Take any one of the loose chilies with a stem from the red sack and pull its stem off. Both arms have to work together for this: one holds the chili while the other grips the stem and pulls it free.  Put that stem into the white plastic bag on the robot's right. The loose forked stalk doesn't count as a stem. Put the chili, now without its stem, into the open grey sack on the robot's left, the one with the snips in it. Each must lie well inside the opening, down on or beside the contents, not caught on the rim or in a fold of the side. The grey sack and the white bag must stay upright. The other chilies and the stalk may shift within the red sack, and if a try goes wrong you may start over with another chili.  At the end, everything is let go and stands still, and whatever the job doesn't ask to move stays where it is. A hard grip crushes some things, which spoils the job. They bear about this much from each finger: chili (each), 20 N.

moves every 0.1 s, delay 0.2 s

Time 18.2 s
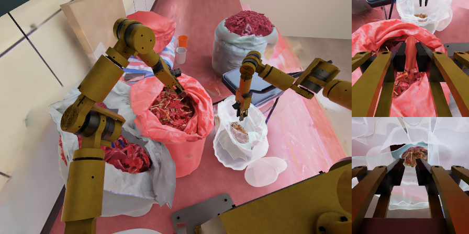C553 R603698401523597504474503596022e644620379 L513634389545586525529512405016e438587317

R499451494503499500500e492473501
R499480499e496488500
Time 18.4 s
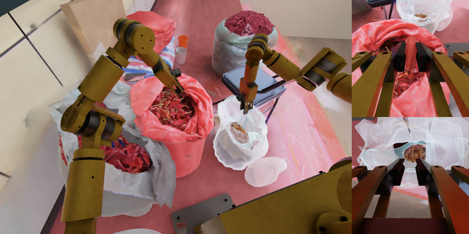C553 R601679398523597505472501596022e641610380 L513634389545586525529512405016e438587317

R498496500
hold
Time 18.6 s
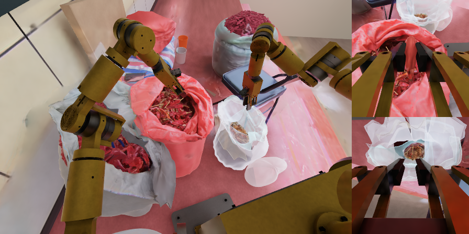C553 R601671397523597507472500596022e640606380 L513634389545586525529512405016e438587317

hold
hold
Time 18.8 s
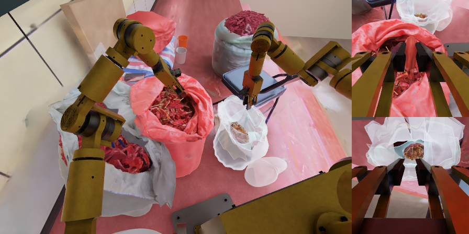C553 R601670397523597508472499596022e639605380 L513634389545586525529512405016e438587317

L499499499499499500500e501498500
L494498498499497500500e497498499
L488497497498495500500e491499498
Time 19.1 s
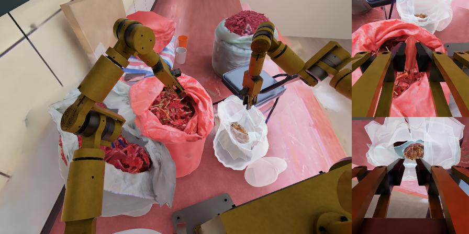C553 R601670397523597508472499596022e639605380 L512634389544586525530512405016e438587317

L481496494497493500500e486500497
L475494492497491500500e481501496
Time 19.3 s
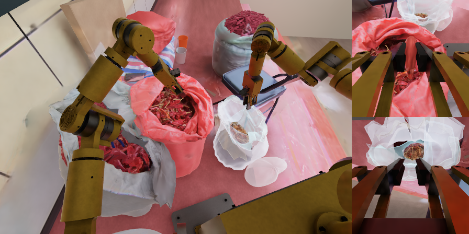C553 R601670397523597508472499596022e639605380 L511634388544586525532511406016e437586317

L469493491497489499500e476501495
L463493489496487499500e472501493
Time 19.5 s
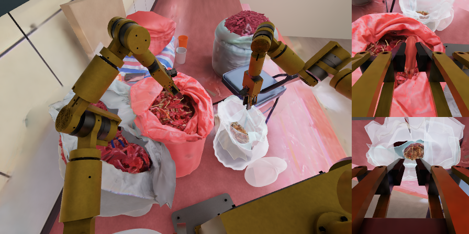C553 R601670397523597508472499596022e639605380 L506633386542587525538508408016e433586317

L459494487496485500500e471501491
L455493485496483500500e469501489
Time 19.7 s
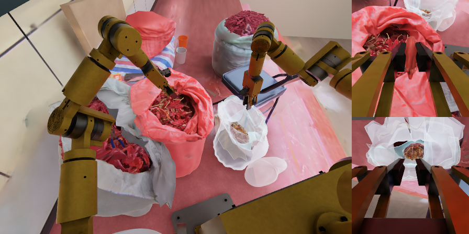C553 R601670397523597508472499596022e639605380 L499632384540588526547505412016e428587315

L451493483497482500500e466502487
L448494482498480500500e465503484
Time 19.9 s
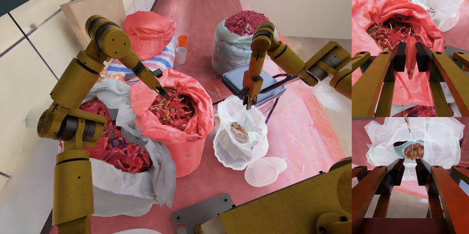C553 R601670397523597508472499596022e639605380 L491631381537589528557502418016e422587314

L447495481498479501500e466503483
L443496480498478501500e466503481
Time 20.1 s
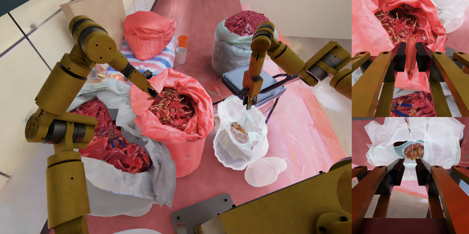C553 R601670397523597508472499596022e639605380 L480630377532590530568500427016e415588311

L444497479500478500500e466505479
L443497477501478500500e466506477
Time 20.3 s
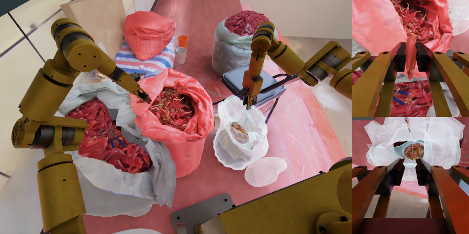C553 R601670397523597508472499596022e639605380 L469629373526590534580499440016e408588307

L444498476501478501500e469505476
L446499477502477501500e472505476
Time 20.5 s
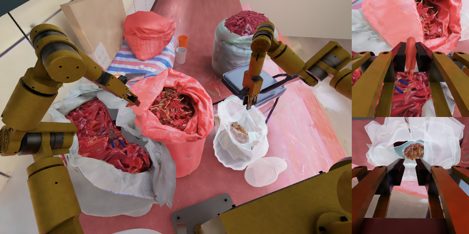C553 R601670397523597508472499596022e639605380 L457628368520590537589499454016e401589303

L450499477503479500500e474506476
L453500477503480500500e477506477
